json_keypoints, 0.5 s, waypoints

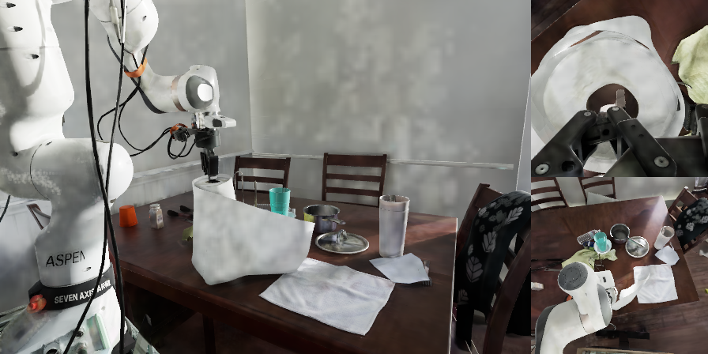R 422 169 273, 0 0 -100, 38 93 0, 46. Camera -118 -631 478, 68 70 -20, 71 -70 -3
{"arm": {"points": [421.8, 168.9, 392.7, 409.2, 138.6, 272.6, 433.9, 199.6, 272.7]}}

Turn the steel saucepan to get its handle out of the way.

{"arm": {"points": [435.9, 159.4, 438.9, 427.1, 128.7, 318.6, 449.9, 190.6, 319.2]}}
